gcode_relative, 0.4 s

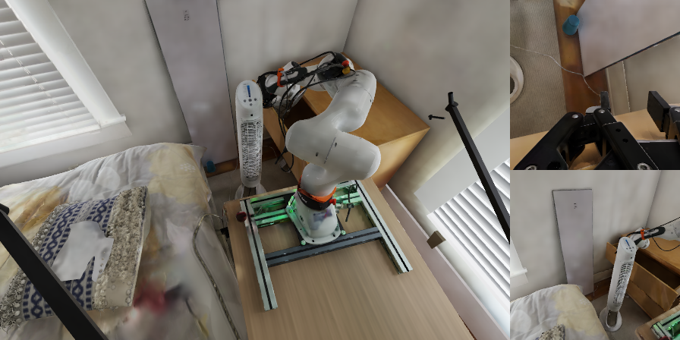R 755 -6 28, 31 45 -84, 94 -2 34, 43. Camera -357 301 958, 56 -14 -81, -24 -97 0

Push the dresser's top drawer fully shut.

G91 G1 X6.4 Y-43.7 Z0.1 A-10.7 B-1.5 C0.3 S42.9
